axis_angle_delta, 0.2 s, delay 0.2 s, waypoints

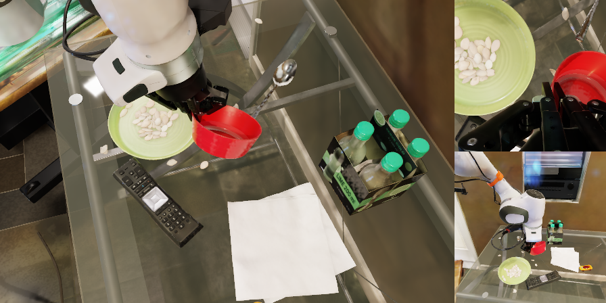R 518 69 116, 0 20 -98, 87 49 10, 6. Camera 778 -156 631, -30 36 -89, 74 67 2

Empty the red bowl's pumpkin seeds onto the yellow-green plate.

position: 4.2 2.4 -2.9; rotation: 0.96 0.27 0.07 22.7; gripper: 0.0
